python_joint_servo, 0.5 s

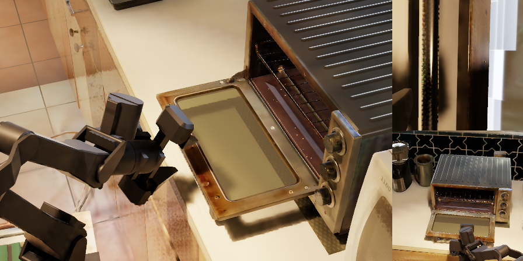R joints 46 63 13 18 15 -70, 243 185 82, 76 41 -51, 53 7 85, 70. Camera 73 -652 902, 17 73 -67, 97 -23 0
arm.servo_j([0.804, 1.093, 0.224, 0.317, 0.265, -1.223])
arm.gripper.move(0.070)

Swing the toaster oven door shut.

arm.servo_j([0.772, 1.278, 0.256, 0.466, 0.238, -1.238])
arm.gripper.move(0.084)
